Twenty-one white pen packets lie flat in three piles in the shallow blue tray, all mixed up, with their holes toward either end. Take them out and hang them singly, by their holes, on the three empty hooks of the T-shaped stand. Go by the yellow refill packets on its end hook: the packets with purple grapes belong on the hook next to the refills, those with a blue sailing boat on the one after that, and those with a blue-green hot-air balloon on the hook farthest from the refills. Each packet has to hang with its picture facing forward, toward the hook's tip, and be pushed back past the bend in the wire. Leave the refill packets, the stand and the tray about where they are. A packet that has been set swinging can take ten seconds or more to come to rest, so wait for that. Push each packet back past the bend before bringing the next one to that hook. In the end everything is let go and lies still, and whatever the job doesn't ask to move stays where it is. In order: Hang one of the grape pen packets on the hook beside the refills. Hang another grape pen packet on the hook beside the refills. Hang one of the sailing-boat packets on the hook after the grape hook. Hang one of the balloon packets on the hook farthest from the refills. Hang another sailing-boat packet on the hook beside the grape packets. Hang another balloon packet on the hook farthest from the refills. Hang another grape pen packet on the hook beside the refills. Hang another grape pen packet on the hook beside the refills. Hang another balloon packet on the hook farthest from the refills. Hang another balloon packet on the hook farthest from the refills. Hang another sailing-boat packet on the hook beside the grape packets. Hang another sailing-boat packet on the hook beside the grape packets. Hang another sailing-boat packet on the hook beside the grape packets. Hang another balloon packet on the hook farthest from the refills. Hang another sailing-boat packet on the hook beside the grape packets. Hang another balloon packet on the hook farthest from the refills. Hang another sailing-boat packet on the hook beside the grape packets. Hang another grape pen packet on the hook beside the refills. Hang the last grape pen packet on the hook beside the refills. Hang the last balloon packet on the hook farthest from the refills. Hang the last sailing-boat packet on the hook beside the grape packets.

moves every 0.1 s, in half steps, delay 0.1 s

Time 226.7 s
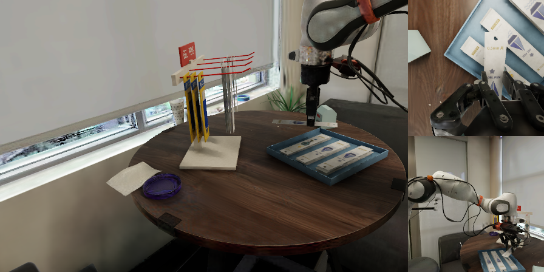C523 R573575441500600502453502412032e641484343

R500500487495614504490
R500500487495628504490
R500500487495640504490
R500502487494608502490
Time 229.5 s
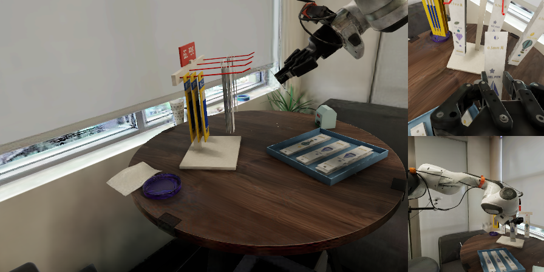C523 R548540444418558505501493600032e650478334

R477490490497518528490
R481494489497516525490
R486496488497514522490
R493496488500510516490
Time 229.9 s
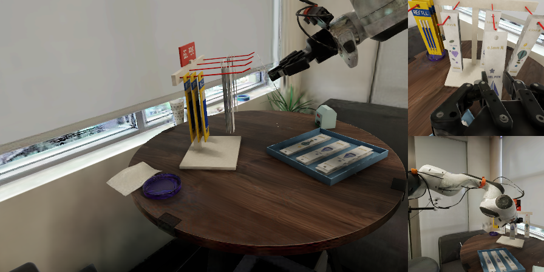C523 R543538444412546510510497599032e650478334

R493498491500510516490
R491498492500510516490
R488500492499512518490
R493504491500510513490
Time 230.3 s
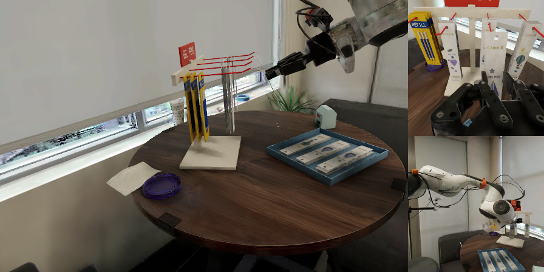C523 R541536445408538514515500599032e650478334

R498506491501506507490
R503508490
R504506492
R504506492
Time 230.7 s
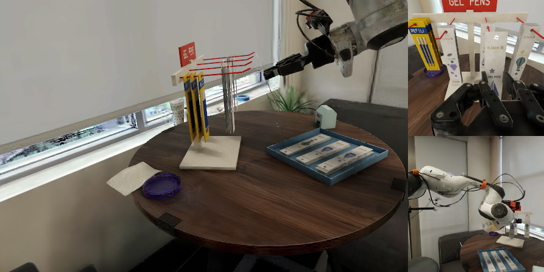C523 R539536444407534515517502599032e649478333

R504506492
R505506491
R507502492
R506496495
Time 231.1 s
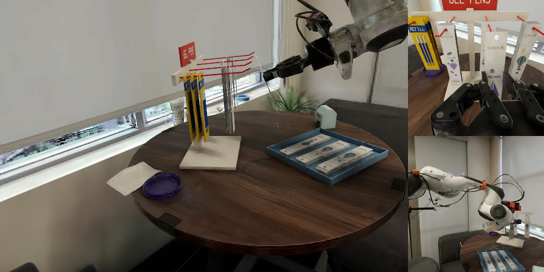C523 R539538444407534516518501598032e649478333

R508494497
R506494501
R503496500
hold
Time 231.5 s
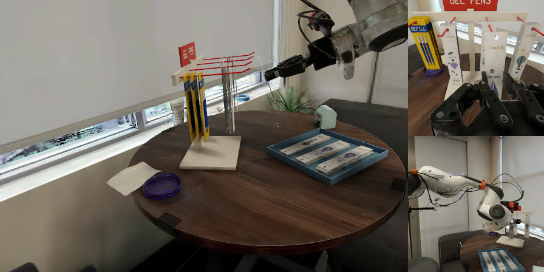C523 R540537443407534517518501598032e650478333

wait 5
R492504503
R487504506
R485504507
R486504508
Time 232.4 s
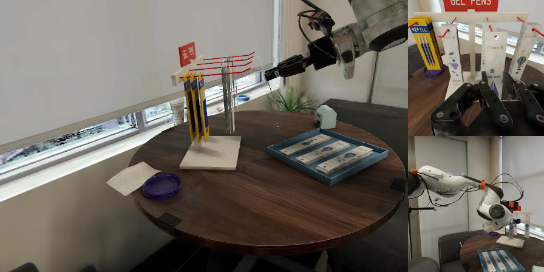C523 R540537443407534517518501598032e650478332

R487504510
R490504510
R489502511
R489500511
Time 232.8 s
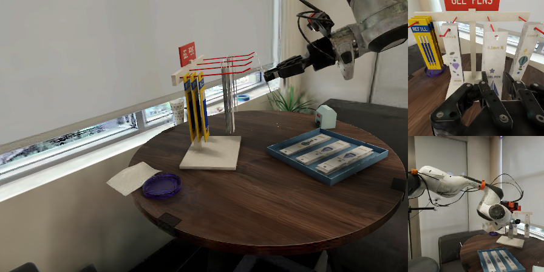C523 R539537443407534516518501598032e650478333

R490500510
R492498509
R494498505
R497498502
